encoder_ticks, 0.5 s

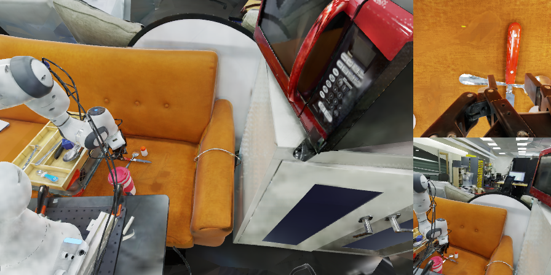R joints 15 78 -7 -96 42 172 69, 513 12 104, -1 -3 -100, 99 -14 -1, 39. Camera -125 -418 1092, 61 -2 -80, -3 -100 0
2222,2941,1971,950,2526,4001,2832,39

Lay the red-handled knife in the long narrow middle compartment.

2199,2978,1987,1003,2536,3999,2844,38
